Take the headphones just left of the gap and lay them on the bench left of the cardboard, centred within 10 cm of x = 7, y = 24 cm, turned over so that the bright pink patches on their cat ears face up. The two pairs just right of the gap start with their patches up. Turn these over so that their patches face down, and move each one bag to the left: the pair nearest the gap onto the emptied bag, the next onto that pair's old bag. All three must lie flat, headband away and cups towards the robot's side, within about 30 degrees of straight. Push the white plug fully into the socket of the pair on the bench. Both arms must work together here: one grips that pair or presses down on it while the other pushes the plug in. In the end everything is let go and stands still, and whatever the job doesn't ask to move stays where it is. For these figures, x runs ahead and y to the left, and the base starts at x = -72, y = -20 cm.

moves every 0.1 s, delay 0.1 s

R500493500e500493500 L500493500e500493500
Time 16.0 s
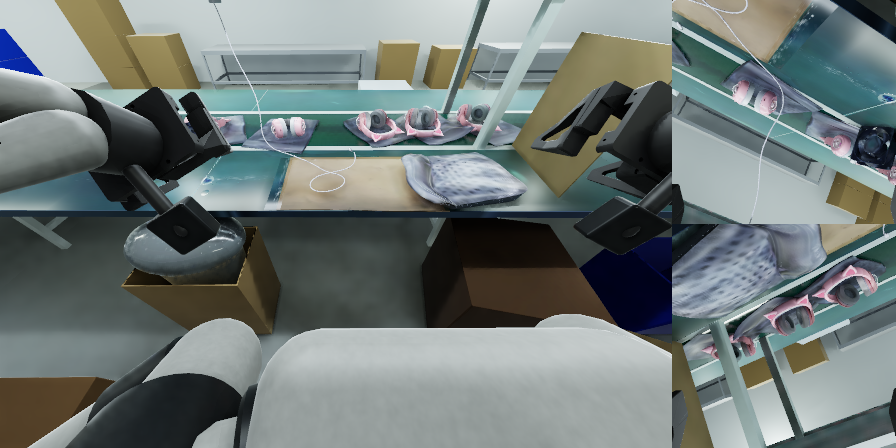C546 R577538317501561579411465529089e614564226 L453540318501565576414539468089e416564226

R499487500e500486500 L500486500e500486500
R499483500e499483500 L501482500e501483500
R497486500e497484500 L502485501e503483500
R497491500e495489500 L503491501e505489500
R498496499e492494496 L501497500e507494497
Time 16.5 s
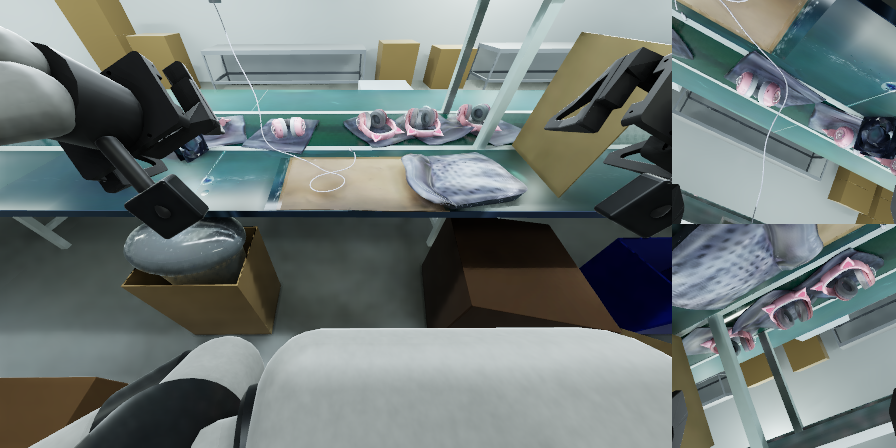C546 R577531317502562579411465529089e616559227 L453533318501565576414539468089e414559226

R499498499e491496494 Le508497495
R499499499e491497493 Le508497494
R499499499e491497493 Le508497494
R499499499e491497493 Le508497494
R499499499e491497493 Le508497494
Re491497493 Le509497494
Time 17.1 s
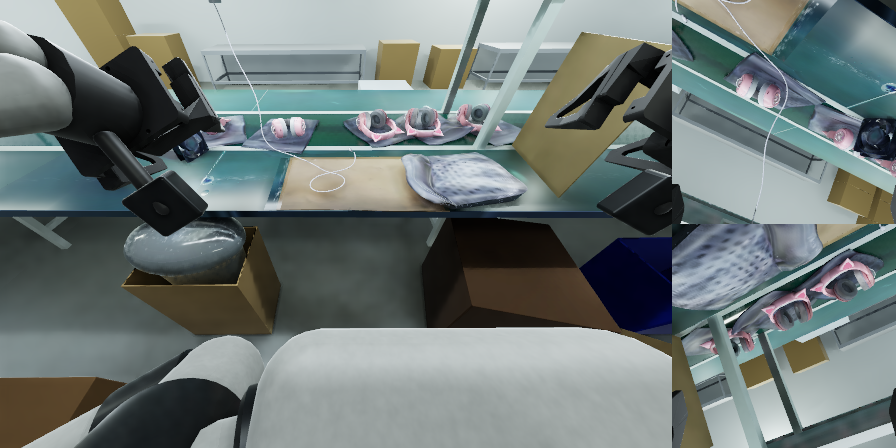C546 R577531317501562579411465529089e616558228 L453532318501565576414539468089e414558227

Re491497493 Le509497494
Re491497493 Le509497494
R499493500e500493500 L500493501e500493501
R499486500e500486500 L500486501e500486501
R500481500e499481498 L501482500e501481498
R500479500e498478496 L501480500e502477496
R501478500e499477497 L501479500e501477497
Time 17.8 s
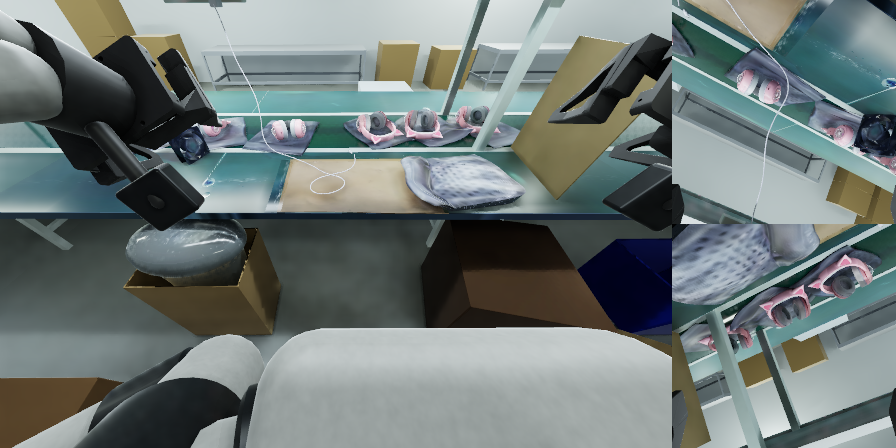C546 R583528317500562579411465528089e624556230 L459530316500565576414539466089e420556226

R500480500e498478496 L501481500e502478496
R500479500e498476495 L500480500e502476495
R501478500e498477496 L500479500e501476496
R501479500e499478497 L500479501e501477498
R501479500e499479498 L501480501e500478499
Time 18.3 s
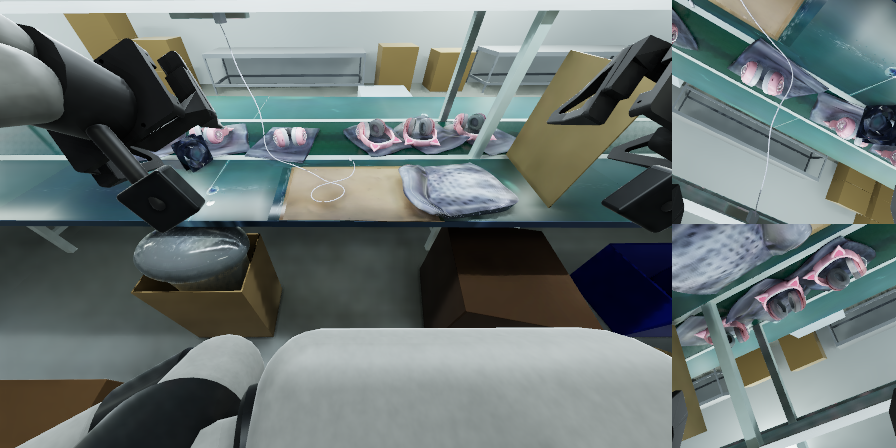C546 R579528318501562579411465529089e619556230 L455530319501565576414540467089e415556229

R501480501e499479498 L501480501e500479499
R501483501e499481497 L501483500e501481497
R501488500e498486496 L501489500e501486496
R500495500e498493495 L501496500e502492496
R500497500e498496496 L501498500e501495496
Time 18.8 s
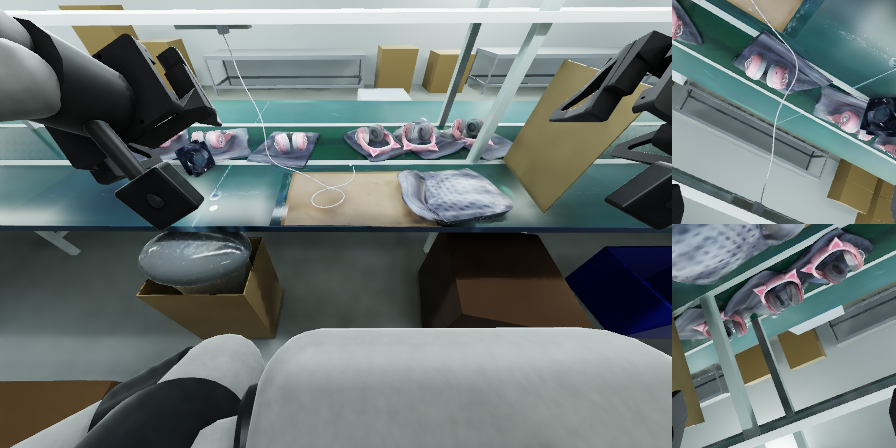C546 R574531319502562579411465530089e613559231 L450533321502565576414539468089e410559231

Re499499498 Le500498499
Re499500498 Le500499499
hold
hold
hold
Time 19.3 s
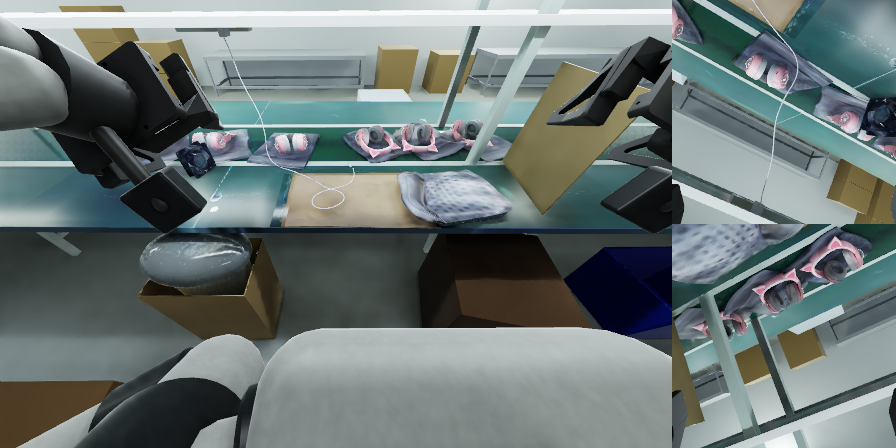C546 R574532319502562579411465530089e613560230 L450534321502565576414540468089e410560231

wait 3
L499499501e500499500
L498499502500499499500e500499501
L496500504499499498500e499500502
L493500507499498497500e499500504
L490499510499497496500e498500505
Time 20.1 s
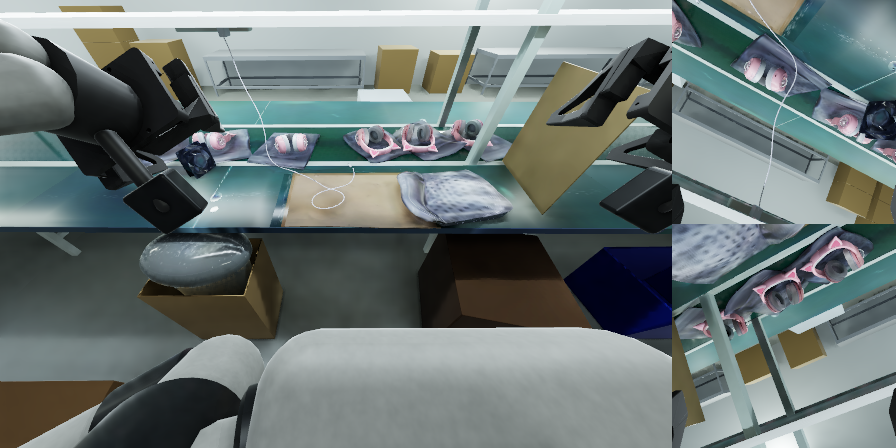C546 R574532319502562579411465530089e613560230 L449535322502566575414540467089e410560231

L489498511500496495500e498501506
L487498513499495494500e498501507
L486498515499495493500e497501508
L485500516498495492500e497501510
L483500517499494492500e497502510
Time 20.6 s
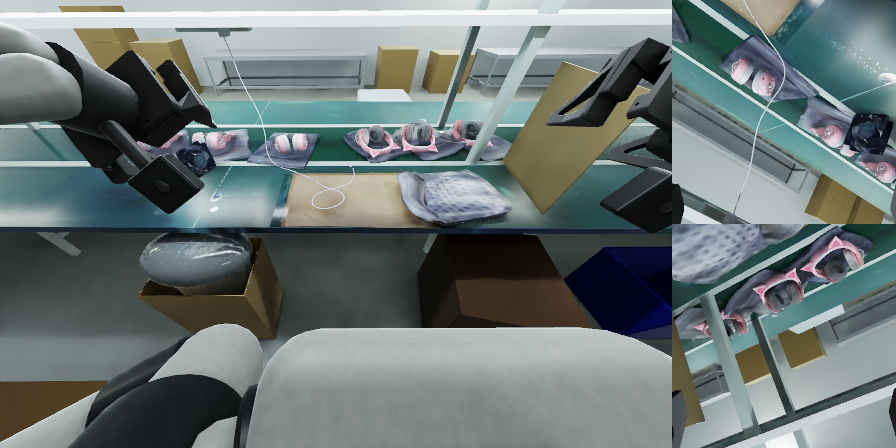C546 R574532319502562579411465530089e613560230 L444538328504569572420546460089e409561234

L483500519499494492500e497501511
L484502520498494491500e497501512
L484503521497494490500e497500514
L484503522497493490500e497500515
L485504523497493490500e497500515
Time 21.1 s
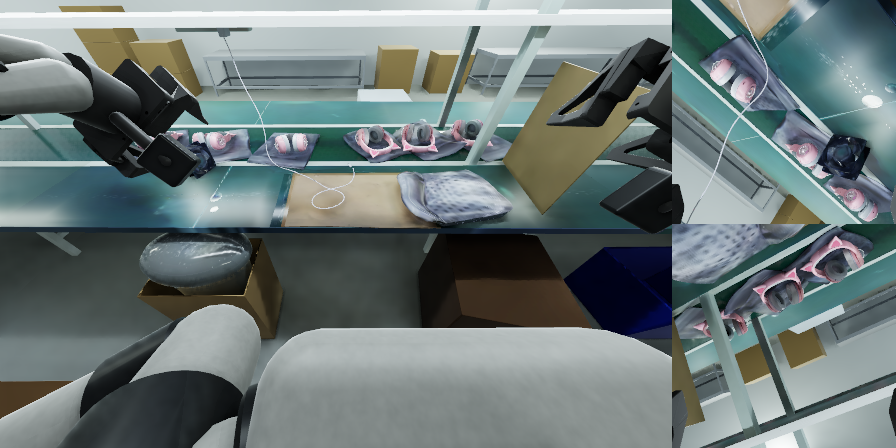C546 R574532319502562579411465530089e613560230 L436542338507573568432554450089e407562240

L487506524497494490500e497500516
L489507524496494490500e497500517
L491508524496495490500e498499518
L493508524495495491500e498498518
L496510525495495491500e498497519
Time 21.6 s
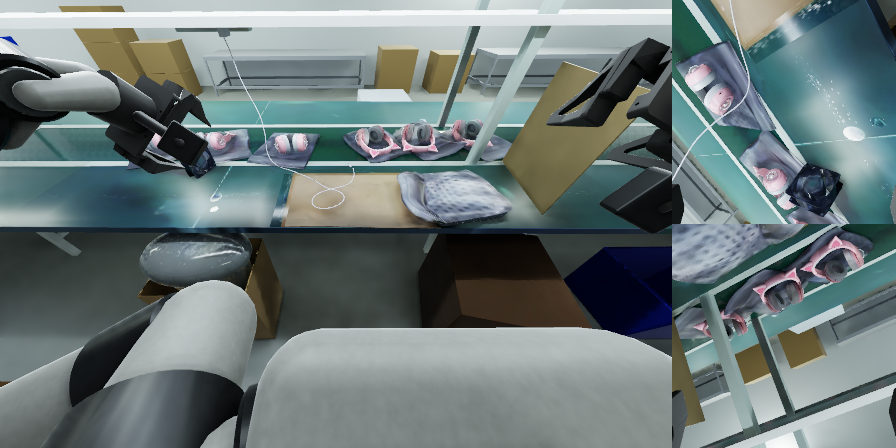C546 R574532319502562579411465530089e613560230 L431549350514577562447559439089e406563248

L501511525494495492500e499497520
L504512524494496492500e499497520
L507513523494497493500e500496520
L510513522494497494500e500494520
L514513521493498494500e501493520
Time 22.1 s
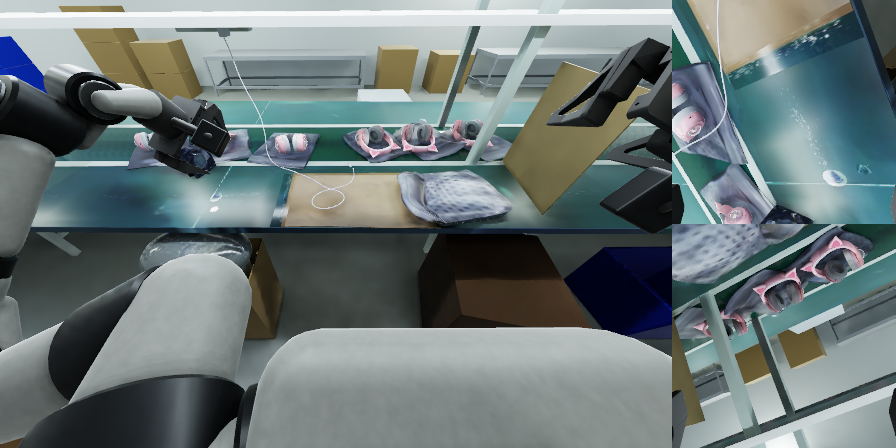C546 R574532319502562579411465530089e613560230 L434560362521583552458556428089e406562258

L518513519493498495500e502492520
L520513517493498497500e502492520
L523513515494499498500e503491519
L525513512493500499500e504490519
L526513510493500500500e504488519
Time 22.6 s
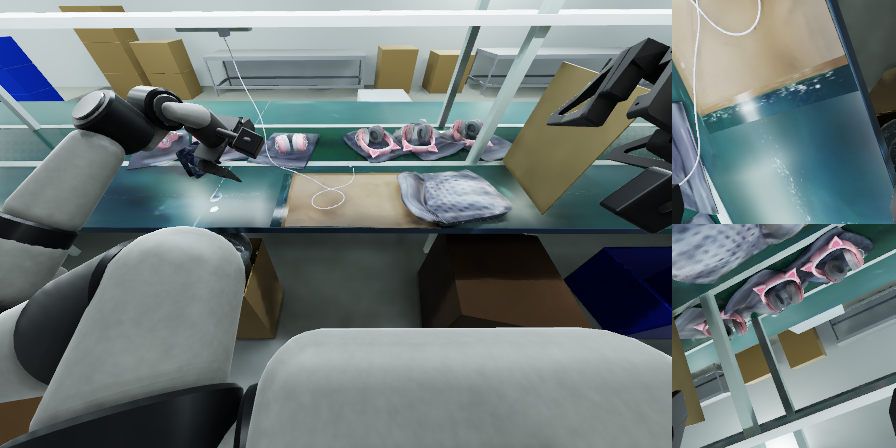C546 R574532319502562579411465530089e613560230 L447573370526589538462546420089e407559268

L527513507493500501500e505487518
L527513504494501502500e505487517
L527513502494501503500e505487516
L526514500494501504500e506486515
L525513497495501504500e506485514
